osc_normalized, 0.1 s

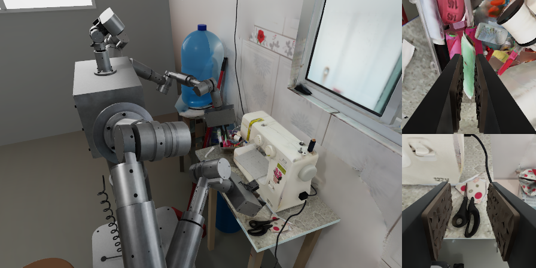R 338 -368 177, 73 0 -68, 0 -100 0, 28. L 465 116 98, 23 -13 -97, 85 -46 26, 8. Camera -45 -804 821, 31 77 -56, 93 -38 0

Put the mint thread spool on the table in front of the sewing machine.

[0.000, 0.000, 0.000, 0.000, 0.000, 0.000, 0.30, -0.012, 0.001, 0.004, -0.003, -0.004, -0.002, 0.88]
